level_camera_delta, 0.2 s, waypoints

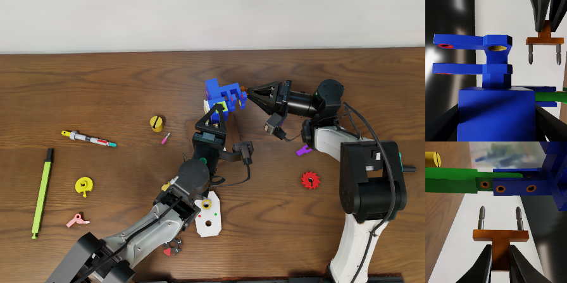R 102 733 430, -97 -1 23, 1 -100 -1, 15. L 13 667 338, 25 -5 97, 0 100 5, 52. Camera 932, 0 93 38, 100 0 0

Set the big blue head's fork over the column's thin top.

R500500500500500500485 L499517502495500501459
